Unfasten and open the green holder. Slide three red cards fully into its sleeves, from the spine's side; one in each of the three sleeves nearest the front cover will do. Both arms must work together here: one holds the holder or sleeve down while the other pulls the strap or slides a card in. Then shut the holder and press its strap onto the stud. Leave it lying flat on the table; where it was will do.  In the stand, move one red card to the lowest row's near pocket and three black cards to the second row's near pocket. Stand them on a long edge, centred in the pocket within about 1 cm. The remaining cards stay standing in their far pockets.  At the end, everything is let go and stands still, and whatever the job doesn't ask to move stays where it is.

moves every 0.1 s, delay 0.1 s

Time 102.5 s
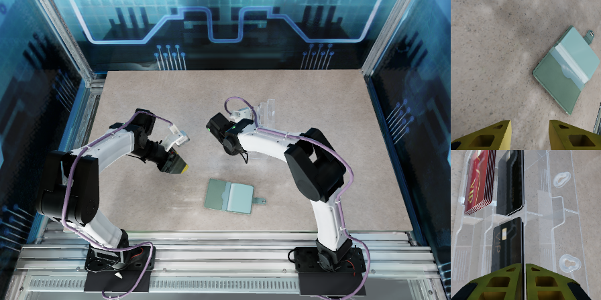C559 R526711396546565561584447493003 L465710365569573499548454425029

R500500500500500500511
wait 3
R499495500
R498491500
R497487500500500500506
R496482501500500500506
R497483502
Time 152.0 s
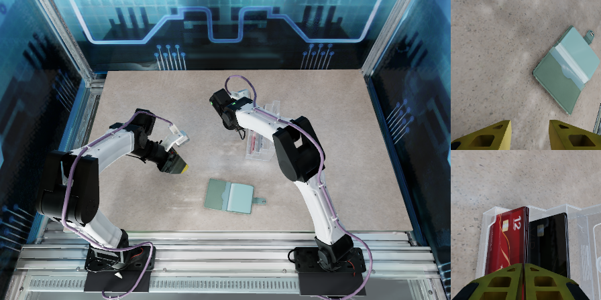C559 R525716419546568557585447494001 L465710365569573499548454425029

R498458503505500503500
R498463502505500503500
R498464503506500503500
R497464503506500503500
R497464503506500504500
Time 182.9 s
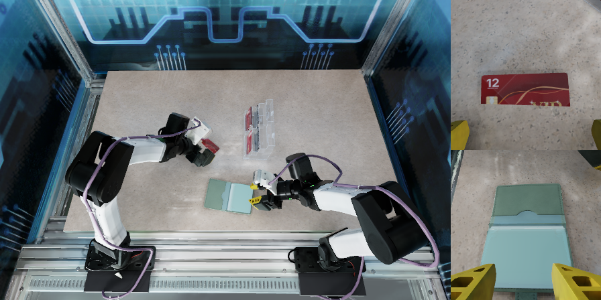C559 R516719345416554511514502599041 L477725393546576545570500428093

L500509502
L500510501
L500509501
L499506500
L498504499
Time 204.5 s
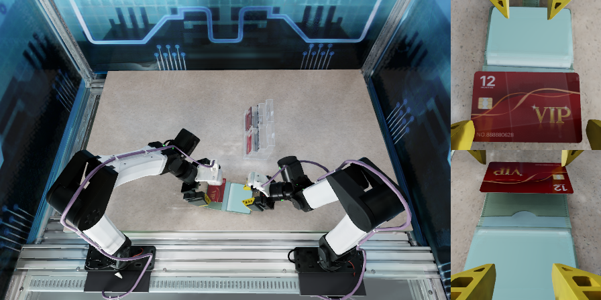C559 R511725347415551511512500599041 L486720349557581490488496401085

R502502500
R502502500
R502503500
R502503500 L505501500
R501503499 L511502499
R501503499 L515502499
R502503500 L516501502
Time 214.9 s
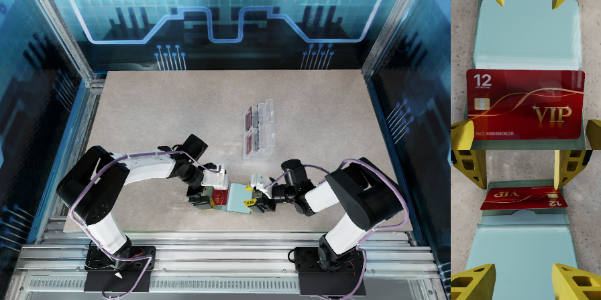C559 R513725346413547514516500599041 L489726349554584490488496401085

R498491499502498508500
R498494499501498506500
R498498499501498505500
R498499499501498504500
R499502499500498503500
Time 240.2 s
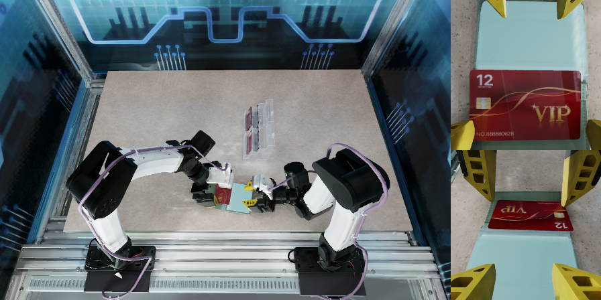C559 R512725347409538514514498599041 L491726350549586487484494401084

R502504498 L507498498
R502504498 L506497499
R502504498 L505497500
R502504498 L505497500
R502504498 L505496500
R502504498 L505496500
R502504498 L505496500
R502504498 L505496500
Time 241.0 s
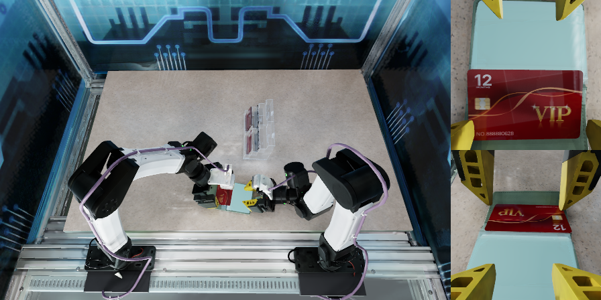C559 R512725347409538514514498599041 L492727349548587487485494401084

R502504498 L504496501
R502504498 L503496502
R502504498 L503496502
R502504498 L502496501
R502504498 L502497501
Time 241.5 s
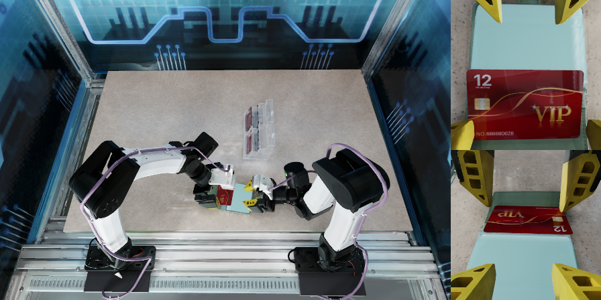C559 R512725347409538514514498599041 L493726349548587487484494401084

R502504498 L501498500
R502504498 L501498500
R502504498 L501498500
R502504498
R502504498
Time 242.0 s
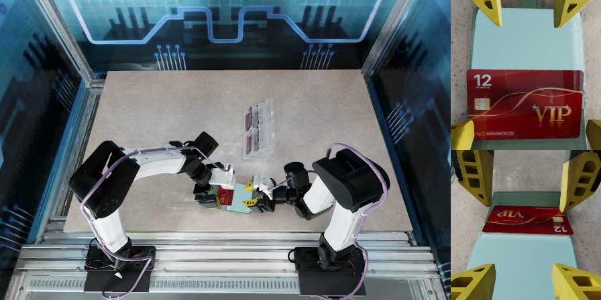C559 R512725347409538514514498599041 L493726349549586486484493402084

R502504498
R502504498 L498497501
R502504498 L497494502500501501500
R502504498 L492494502500501503500
R502504498 L487495502501501505500
R502504498 L481499500500501507500
R502504498 L478500500501501509500
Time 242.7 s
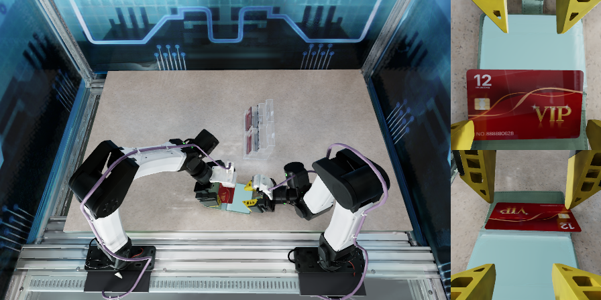C559 R512725347409538514514498599041 L493725350549586486484493402084

R502504498 L481498502502501508500
R502504498 L484499503503501508500
R502504498 L485500503504501509500
R502504498 L487502503504501510500
R502504498 L488503503505501511500
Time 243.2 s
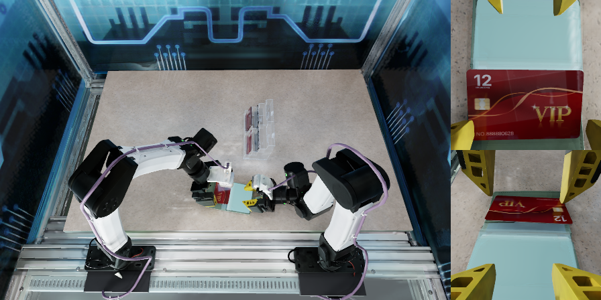C559 R512725347409538514514498599041 L490725350544589485484491402084

R502504498 L491503502504501509500
R502504498 L492505500503501508500
R502504498 L493505498502501507500
R502504498 L494506498501501507500
R502504498 L495505498501500506500
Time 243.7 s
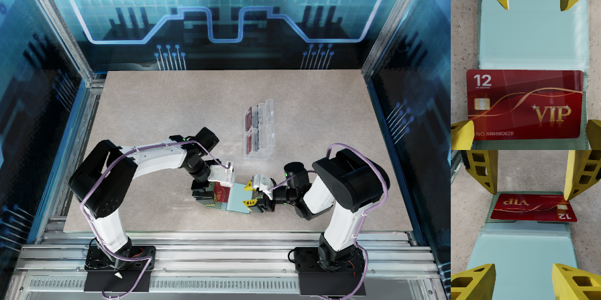C559 R512725347409538514514498599041 L490724351541590488484494402084

R502504498 L496506499501500506500
R502504498 L494507498500500506500
R502504498 L494507499500499506500
R502504498 L492507500500499506500
R502504498 L492507499500499506500
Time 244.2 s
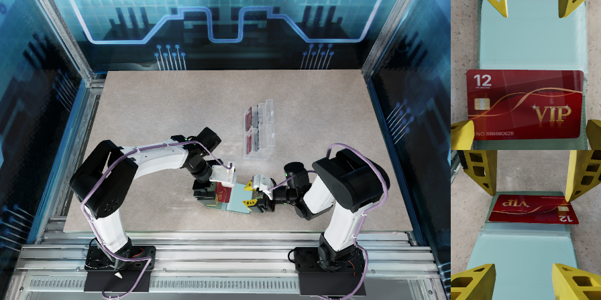C559 R512725347409538514514498599041 L491724351541590488483494402084

R502504498 L492507499500499506500
R502504498 L492508499500499506500
R502504498 L493507499500500506500
R502504498 L494504499500500504500
R502504498 L497502499
R502504498
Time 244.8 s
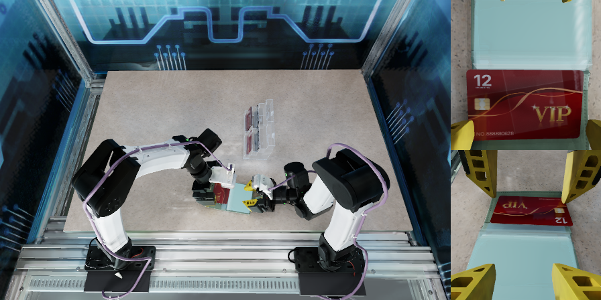C559 R512725347409538514514498599041 L490726351536592488484493402084

R502504498
R502504498
R502504498
R502504498
R502504498 L501499499
R502504498 L502499498
R502504498 L502499497
R502504498 L502499498
R502504498
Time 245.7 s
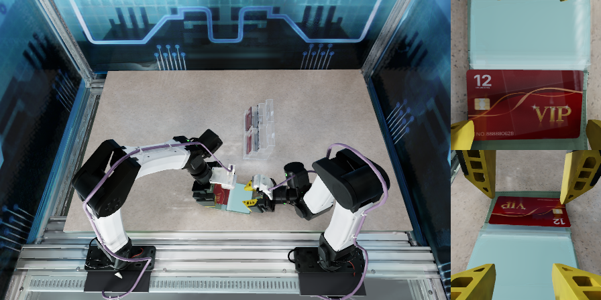C559 R512725347409538514514498599041 L490726350536593488484493402084

R502504498
R502504498
R502504498
R502504498
R502504498
R502504498
R502504498 L501499500
R502504498 L502500500
R502504498 L503499500
R502504498 L504499499
R502504498 L504500499
R502504498 L504499500
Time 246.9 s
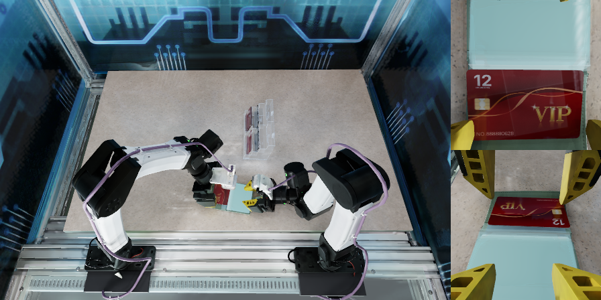C559 R512725347409538514514498599041 L490726350535593488484493402084

R502504498 L503499501
R502504498 L503499501
R502504498 L503499501
R502504498 L503499501
R502504498 L503499501
R502504498 L503499501
R502504498 L502499501
R502504498 L502499501
R502504498 L502499500
R502504498
R502504498
R502504498
R502504498
R502504498
R502504498 L502499500
R502504498 L504499500
R502504498 L505499500
R502504498 L505499500
R502504498 L504500500
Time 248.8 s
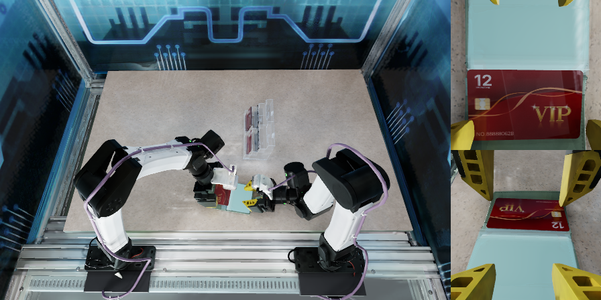C559 R512725347409538514514498599041 L491726350535593487484493402084

R502504498 L503500500
R502504498 L503500501
R502504498 L502501501
R502504498 L502501501
R502504498 L502500501
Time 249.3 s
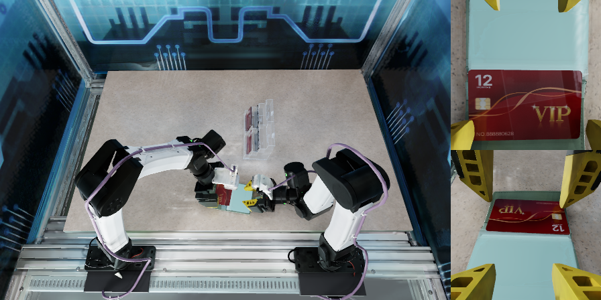C559 R512725347409538514514498599041 L491726349535593487484492402084

R502504498 L502500501
R502504498 L502500501
R502504498 L502500501
R502504498 L502500501
R502504498 L502500501
R502504498
R502504498
R502504498
R502504498
R502504498
R502504498
R502504498
R502504498
R502504498
R502504498
R502504498
R502504498
R502504498
R502504498 L500500501
R502504498 L498501501
R502504498 L496501502
R502504498 L493501502
R502504498 L491502503
R502504498 L489502503
R502504498 L487502502
R502504498 L485502502
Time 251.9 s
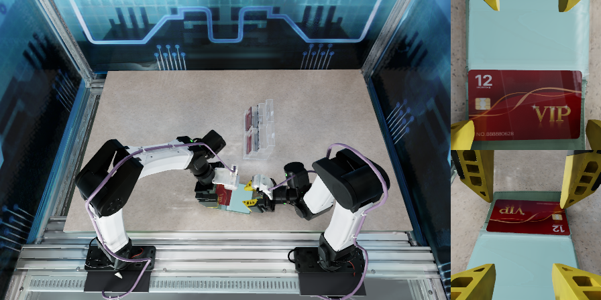C559 R512725347409538514514498599041 L492726350535593487483493402084

R502504498 L485502500
R502504498 L483503499
R502504498 L483503499499498502500
R502504498 L483503499499498502500
R502504497 L483503499499498503500
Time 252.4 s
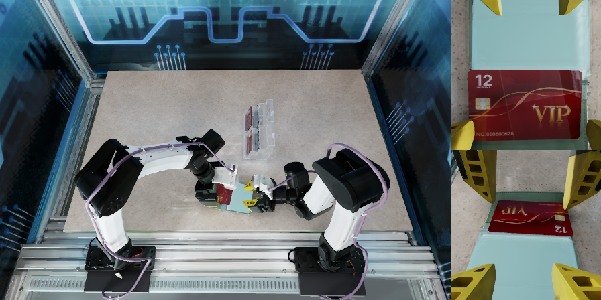C559 R512725347409538514514498599041 L492726350537592487481494402084

R502504498 L483503499499497503500
R502504498 L484502498499497504500
R502504498 L485502498499497504500
R502504498 L489500498500498504500
R502504498 L492501497500499504500
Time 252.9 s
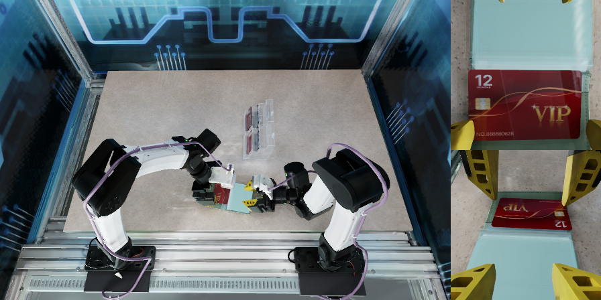C559 R512725347409538514514498599041 L490726351539591488483494402084

R502504498 L494501496499500504500
R502504498 L496502496499500503500
R502504498 L496502495498500502500
R502504498 L498501496
R502504498 L499501496
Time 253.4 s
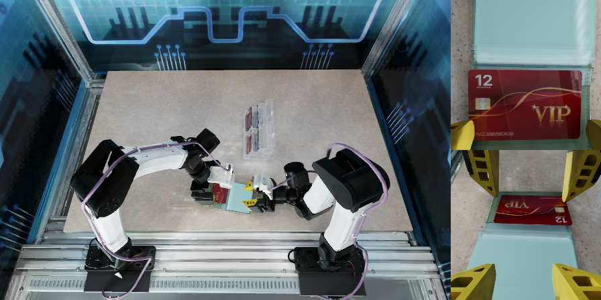C559 R512725347409538514514498599041 L489726351537592489484495401084

R502504498 L500501497
R502504498
R502504498
R502504497
R502504498 L500500500
R502504498 L499499501499500498500
R502504498 L499498501498500497500
R502504498 L499497501498501495500
R502504498 L501497501498501495500
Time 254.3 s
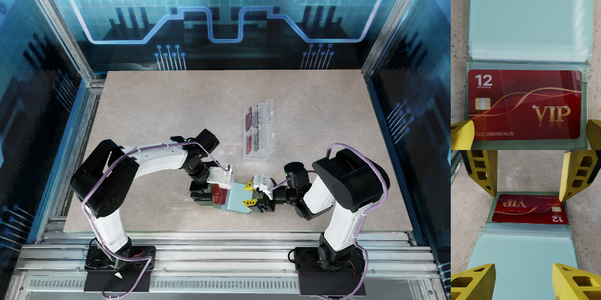C559 R512725347409538514514498599041 L488726351536593488484494402084

R502504498 L504497499498501495500
R502504498 L507496499499502496500
R502504498 L508496499499502496500
R502504498 L510496499499502496500
R502504497 L511496499499502496500
R502504498 L510496500499501496500
R502504498 L510496500499501496500
R502504498 L510496500499501496500
R502504497 L510496500499501496500
R502504498 L509496501499501496500
R502504498 L509496501499501496500
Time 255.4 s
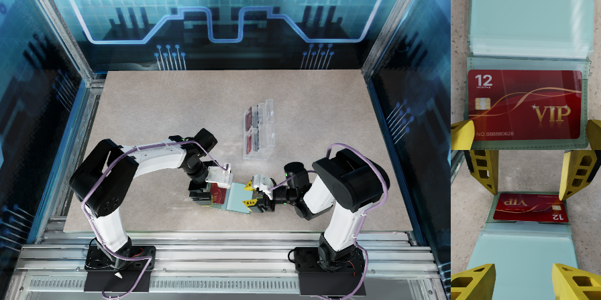C559 R512725347409538514514498599041 L487726351537592487485492401084

R502504498 L509496501500501496500
R502504498 L508497502500501497500
R502504498 L506498503
R502504498 L505498504
R502504497 L502500503
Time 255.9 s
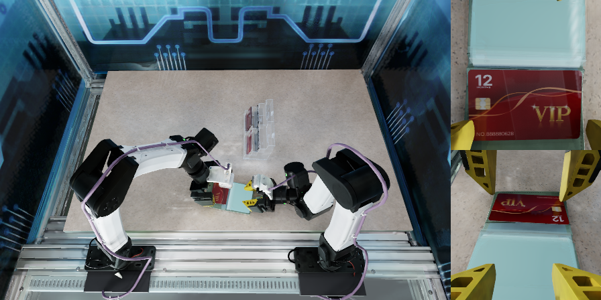C559 R512725347409538514514498599041 L489725350540591486483492402084

R502504497 L500502502
R502504498 L499503501
R502504498 L499503501
R502504498 L499503501
R502504498 L500502501
R502504498
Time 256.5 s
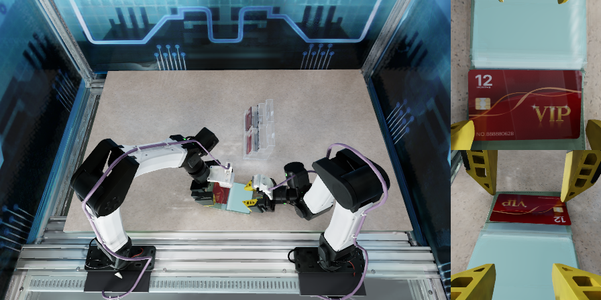C559 R512725347409538514514498599041 L489725351540591485483492402084

R502504498
R502504498
R502504497
R502504498
R502504498
R502504498 L500501500501500500500
R502504498 L501501499
R502504497 L501502499502500500500
R502504498 L500502498
R502504498 L499502498
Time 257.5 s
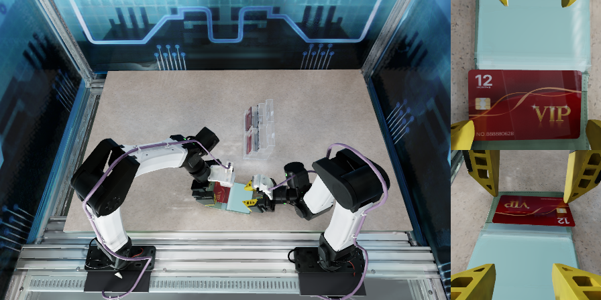C559 R512725347409538514514498599041 L490725351541590486483493402084

R502504498 L497502497
R502504498 L497503497
R502504498 L497503497
R502504498 L496503497
R502504498 L495503497
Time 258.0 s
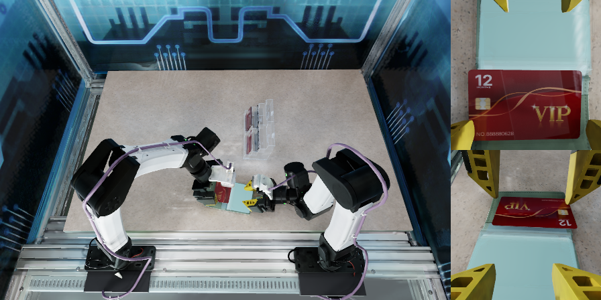C559 R512725347409538514514498599041 L491725351541590487482494402084

R502504497 L496502498
R502504498 L497501499
R502504498 L496500499
R502504498 L497500499
R502504498 L497500500
R502504497 L498499500
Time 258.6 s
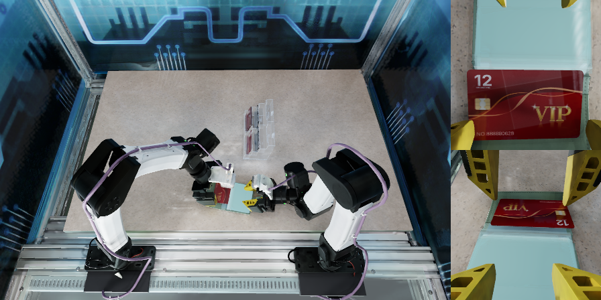C559 R512725347409538514514498599041 L490726351540591487483494402083

R502504498 L500497500
R502504498 L502496500500500499508
R502504498 L502496500
R502504498 L500500500500500500500
R502504497 L500500500500500500508
